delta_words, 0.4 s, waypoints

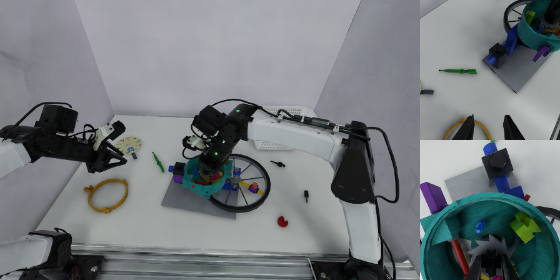R 2 503 428, -30 94 18, 51 1 86, 20. L -264 455 426, 60 67 43, 57 1 -82, 25. Camera 666, 2 66 75, 100 -2 0

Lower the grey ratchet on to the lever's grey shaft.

R left 1 down 10 tipaway 0 close 20 L right 0 tipaway 0 close 1
